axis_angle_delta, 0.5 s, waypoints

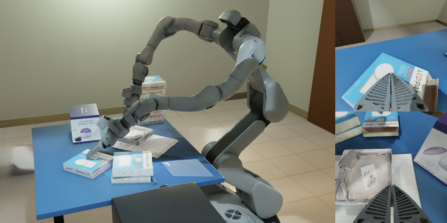R 530 -235 70, 37 33 -87, 65 -76 -1, 2. L 784 54 63, 70 -25 -67, -33 -94 1, 0. Camera 970 1691 872, -32 -88 -34, -94 34 0

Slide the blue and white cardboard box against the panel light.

right position: 0.0 0.0 0.0; gripper: 0.0
left position: 0.2 0.2 -1.0; rotation: 0.80 -0.60 -0.08 0.4
